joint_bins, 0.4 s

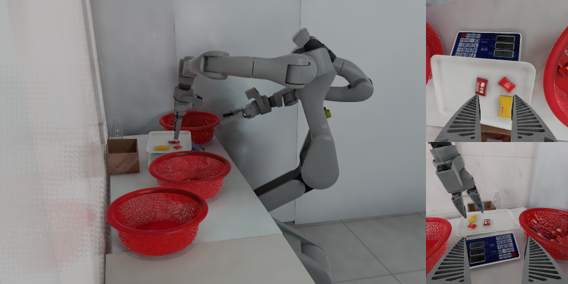R joints -144 4 8 -166 4 -24 8, 350 -246 222, 92 3 -38, 3 -100 -1, 119. L joints -25 6 105 -73 3 -5 -65, 566 -131 179, 23 -14 -96, -25 95 -20, 70. Camera 100 1841 868, 14 -93 -34, -99 -14 0

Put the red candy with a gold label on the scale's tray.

128 128 128 128 128 128 128 253 110 160 141 77 99 171 128 151
